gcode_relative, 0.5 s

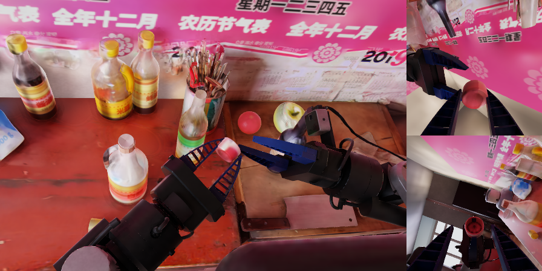R 318 16 292, 25 95 19, 32 10 -94, 62. L 308 60 294, 67 -73 14, 68 68 29, 36. Camera 9 218 825, 52 -19 -83, -10 -98 16

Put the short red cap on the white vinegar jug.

T1 G91 G1 X0.0 Y0.0 Z0.0 A0.0 B0.0 C0.0 S62.2
T2 G91 G1 X-1.8 Y1.0 Z-2.2 A4.4 B0.2 C-13.0 S0.0
